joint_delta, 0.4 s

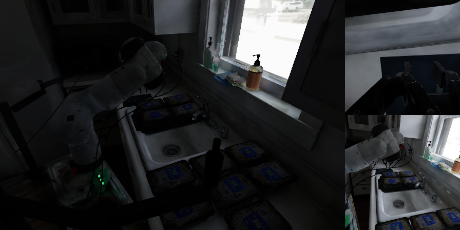R joints -18 60 78 -97 -64 101 6, 515 394 113, 2 -6 -100, -92 39 -4, 36. Camera -92 -675 673, 54 66 -53, 78 -63 0

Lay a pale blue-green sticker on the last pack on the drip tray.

R608558462589485515542501
